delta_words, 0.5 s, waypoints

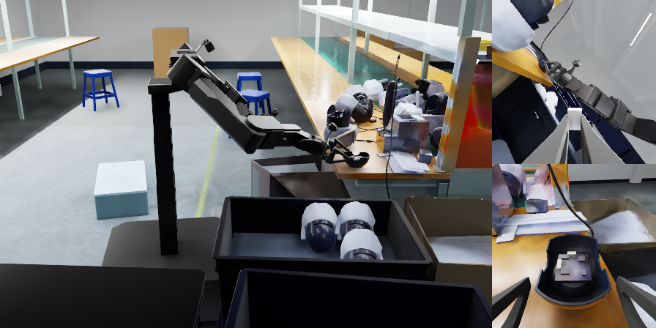R 393 610 1770, 95 27 -18, -19 1 -98, 91. L 137 579 2105, 58 -25 -78, -56 -81 -16, 12. Base. Camera 658, 0 34 94, 100 0 0

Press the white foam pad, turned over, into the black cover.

R right 11 down 7 near 4 tipaway 1 open 1 L right 1 tipaway 0 close 8
